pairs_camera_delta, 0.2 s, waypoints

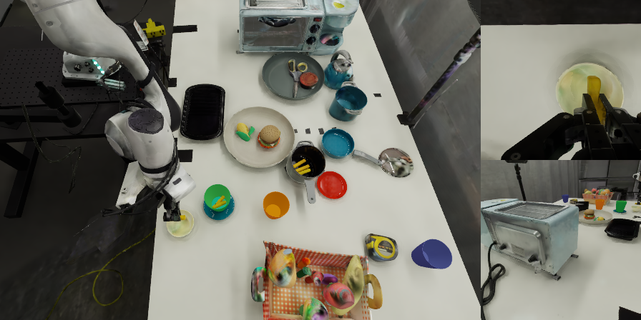R -184 161 781, 0 70 72, -5 -71 70, 10. Camera 844, 1 -45 -89

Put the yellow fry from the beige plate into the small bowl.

position x=+6 y=+11 z=+1 rotation rx=-1.5 ry=-0.1 rz=-1.1 grip=-10
